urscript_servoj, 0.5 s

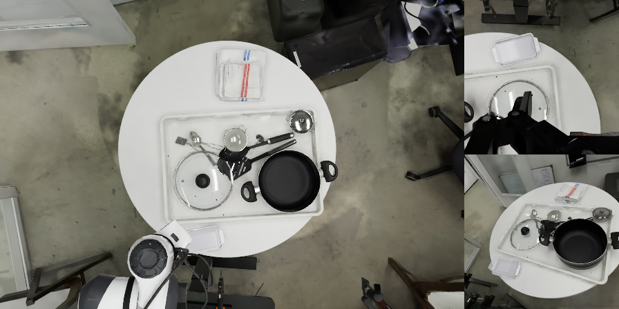R joints 4 -16 0 -129 8 103 1, 409 61 524, -20 11 -97, -2 99 12, 88. Camera 650 -115 1526, 4 0 -100, 8 -100 0
servoj([0.0628, -0.2777, 0.0084, -2.2599, 0.1346, 1.7895, 0.0195])
rq_move(0)

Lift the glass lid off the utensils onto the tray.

servoj([0.0553, -0.1422, 0.0017, -2.2967, 0.1131, 1.9958, -0.0041])
rq_move(15)
